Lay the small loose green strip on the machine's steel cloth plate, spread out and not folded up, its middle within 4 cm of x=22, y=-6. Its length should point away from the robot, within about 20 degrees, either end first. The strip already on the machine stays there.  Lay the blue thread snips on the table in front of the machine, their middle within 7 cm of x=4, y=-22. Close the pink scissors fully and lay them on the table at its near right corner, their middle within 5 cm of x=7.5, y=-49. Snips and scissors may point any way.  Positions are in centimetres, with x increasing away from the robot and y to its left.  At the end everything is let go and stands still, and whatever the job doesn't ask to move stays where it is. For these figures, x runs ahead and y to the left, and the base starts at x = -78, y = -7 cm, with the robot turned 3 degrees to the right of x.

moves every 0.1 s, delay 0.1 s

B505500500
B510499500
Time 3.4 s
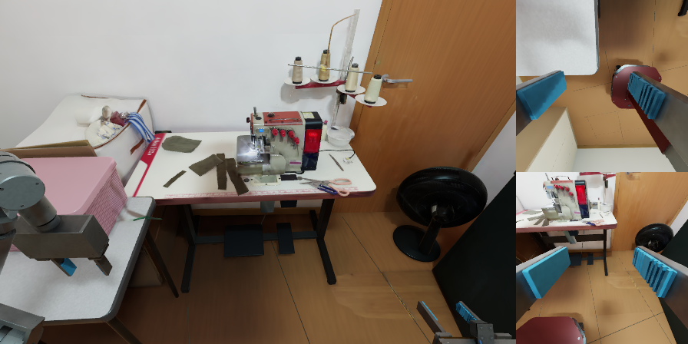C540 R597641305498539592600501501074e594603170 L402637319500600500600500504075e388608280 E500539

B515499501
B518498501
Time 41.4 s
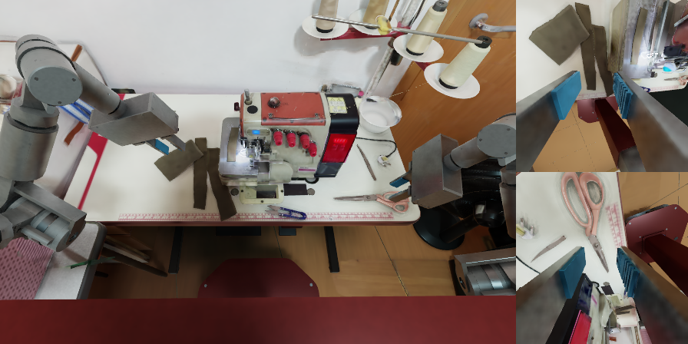C561 R590658317480598508468501405036e613618259 L446633337530594514595469501039e397603287 E500560

hold
hold
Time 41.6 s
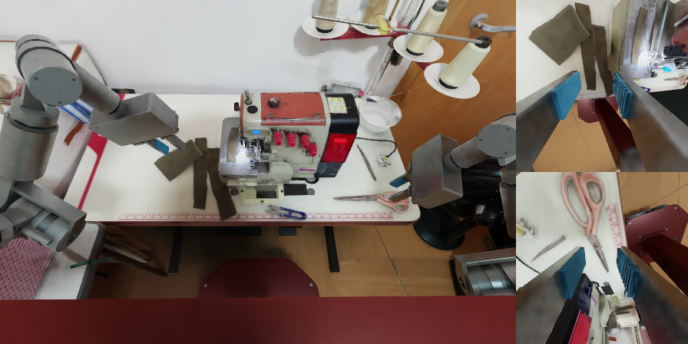C561 R590658317480598508468501405036e613618259 L446633337530594514595469501039e397603287 E500560

hold
hold
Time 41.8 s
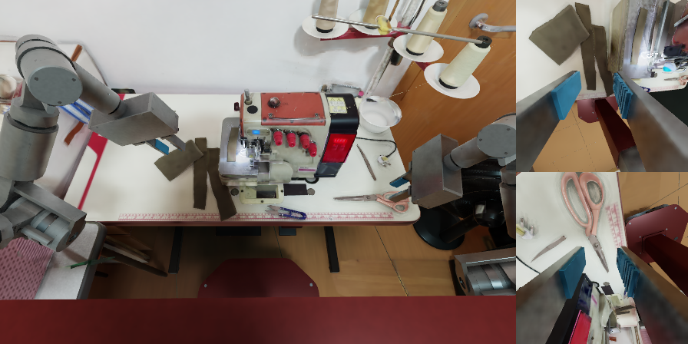C561 R590658317480598508468501405036e613618259 L446633337530594514595469501039e397603287 E500560

done
